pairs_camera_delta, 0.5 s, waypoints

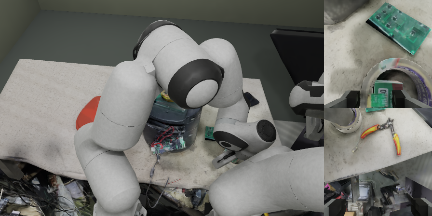R 521 60 979, 0 64 77, 31 -73 61, 77. L 267 188 1049, -14 43 89, 87 -38 32, 36. Camera 971, 0 -64 -77

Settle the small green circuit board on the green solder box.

R: position x=+0 y=+0 z=+0 grip=+1 | L: position x=+0 y=+1 z=+3 rotation rx=+0.1 ry=+0.1 rz=-0.1 grip=-6
